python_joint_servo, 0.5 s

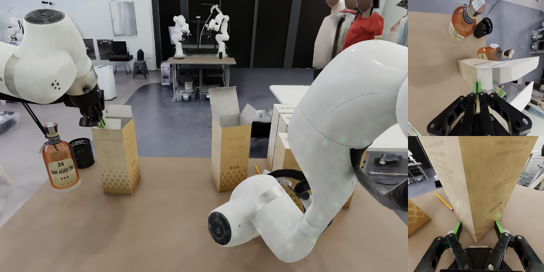R joints 63 16 -19 -138 -80 119 152, 482 -228 29, 69 -59 -42, -65 -76 0, 81. L joints 5 -25 -14 -139 6 146 -103, 538 327 277, 52 6 -85, 85 -4 52, 0. Camera -159 -14 580, 90 4 -43, 5 -100 0
right.servo_j([1.094, 0.284, -0.331, -2.402, -1.400, 2.071, 2.657])
right.gripper.move(0.081)
left.servo_j([0.079, -0.431, -0.249, -2.424, 0.110, 2.544, -1.789])
left.gripper.move(0.000)

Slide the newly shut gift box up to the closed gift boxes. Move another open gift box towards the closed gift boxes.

right.servo_j([1.009, 0.339, -0.390, -2.331, -1.501, 2.168, 2.632])
